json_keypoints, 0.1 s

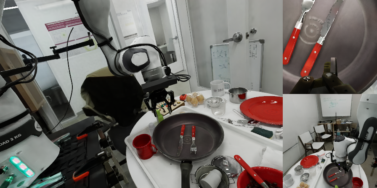R 486 30 165, -4 -12 -99, -93 36 0, 55. Camera 244 -473 498, 30 89 -35, 87 -40 -28
{"arm": {"points": [491.2, 44.4, 284.0, 521.1, 16.7, 165.2, 451.5, 43.5, 164.8]}}

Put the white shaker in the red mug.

{"arm": {"points": [475.9, 75.0, 284.5, 507.6, 50.2, 165.4, 439.3, 81.8, 164.4]}}
